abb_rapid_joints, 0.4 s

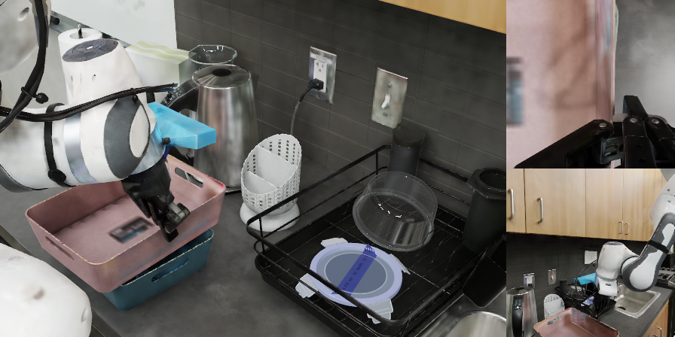R joints 13 -20 10 -170 -15 163 -142, 356 138 134, 27 -2 -96, -3 -100 1, 0. Camera -141 -479 755, 63 56 -54, 66 -75 0
MoveAbsJ [12.6,-19.6,10.3,-169.6,-15.2,163.5,-141.5], vmax, fine, tool0;
g_MoveTo 0.0;

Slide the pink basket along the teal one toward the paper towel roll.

MoveAbsJ [11.9,-13.9,18.3,-164.0,-17.4,163.5,-132.0], vmax, fine, tool0;
